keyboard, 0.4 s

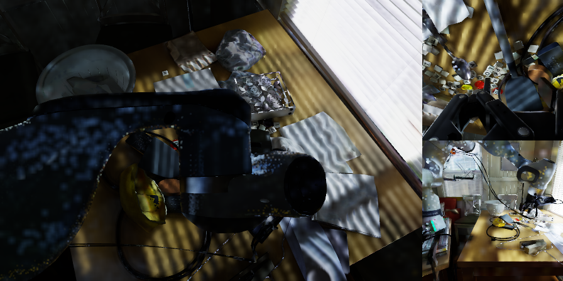R 14 617 217, -27 90 35, -69 7 -72, 65. Camera 749, 0 89 45, 100 1 0

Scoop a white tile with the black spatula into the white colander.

> d9 f15 s3 i2 q8 x3
